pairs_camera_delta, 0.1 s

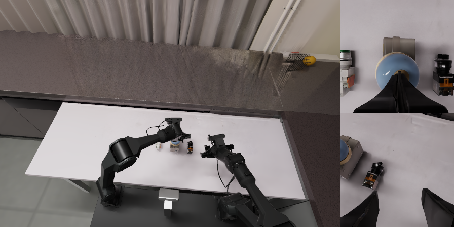R 206 164 915, -19 -10 98, 96 -22 17, 47. L 28 134 1008, 3 28 96, 100 7 -5, 0. Camera 1015, 2 -57 -82

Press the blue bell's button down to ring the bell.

R: position x=+0 y=+0 z=+0 rotation rx=+0.0 ry=+0.0 rz=+0.1 grip=+1 | L: position x=+0 y=+2 z=+2 rotation rx=+0.0 ry=+0.0 rz=+0.1
